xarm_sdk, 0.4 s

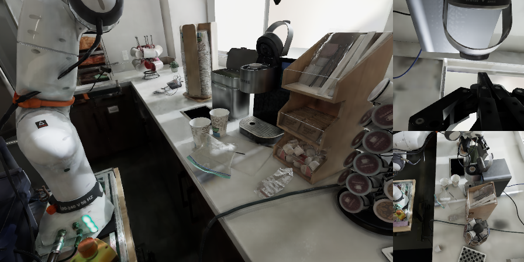R 804 63 512, 64 2 -76, -6 100 -2, 0. Camera 169 -551 464, 35 80 -49, 89 -44 -9
arm.set_servo_cartesian([803.8, 63.0, 511.6, -178.3, 40.1, -175.5])
arm.set_gripper_position(0)

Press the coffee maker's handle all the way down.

arm.set_servo_cartesian([891.9, 66.9, 452.4, -179.9, 48.5, -177.1])
